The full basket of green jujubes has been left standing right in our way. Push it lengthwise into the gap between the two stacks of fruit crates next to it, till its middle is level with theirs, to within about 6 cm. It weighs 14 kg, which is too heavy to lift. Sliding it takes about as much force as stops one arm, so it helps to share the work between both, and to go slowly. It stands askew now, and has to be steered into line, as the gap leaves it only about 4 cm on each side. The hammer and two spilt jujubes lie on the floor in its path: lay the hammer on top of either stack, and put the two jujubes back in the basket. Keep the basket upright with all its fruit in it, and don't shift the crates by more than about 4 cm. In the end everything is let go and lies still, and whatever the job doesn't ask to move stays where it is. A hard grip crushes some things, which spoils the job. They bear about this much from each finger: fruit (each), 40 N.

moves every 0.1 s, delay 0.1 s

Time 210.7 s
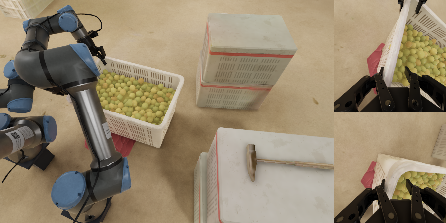C554 R401703471537589475592461497056 L383702420539585536591460497057

R507495499 L503497500
R508494499 L503496500
R508493499 L503496501
R508493499 L503495500
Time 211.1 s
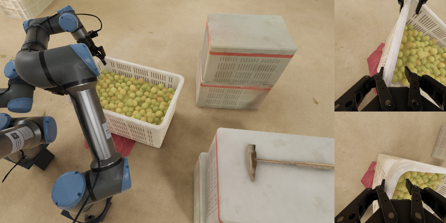C554 R401703471537589475592461497056 L383701420538585536592460497057

R508493499 L504495500
R508493499 L504495500
R509493499 L504495501
R508493499 L503496500
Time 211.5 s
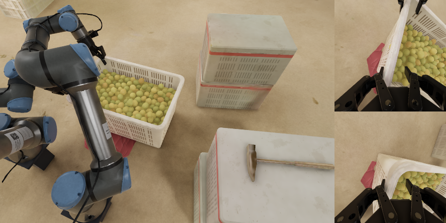C554 R402702471537589475592461497056 L383701420538585536592460497057

R508493499 L503496500
R508494499 L503497500
R508494499 L503497500
R508494499 L503497500
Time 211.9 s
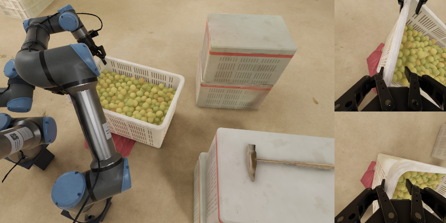C554 R402702471537589475592461497056 L384700420538585536592460497057

R508495499 L503497500
R508495499 L503497500
R508495499 L504498500
R508495499 L504498500
R509495499 L504498500
